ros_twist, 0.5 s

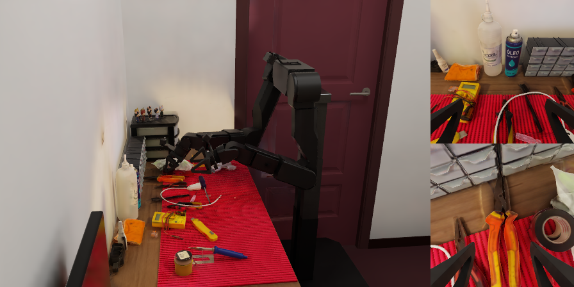R 545 -62 73, 54 -13 -83, -29 -96 -4, 66. L 444 219 199, 94 -1 -34, 0 -100 1, 99. Camera 514 1786 862, -9 -93 -34, -99 10 0

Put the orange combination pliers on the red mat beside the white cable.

right_twist: {linear: {x: 0.001, y: 0.004, z: -0.020}, angular: {x: -0.01, y: 0.02, z: 0.01}}
right_gripper: {position: 0.067}
left_twist: {linear: {x: 0.000, y: 0.000, z: 0.000}, angular: {x: 0.00, y: 0.00, z: 0.00}}
left_gripper: {position: 0.099}
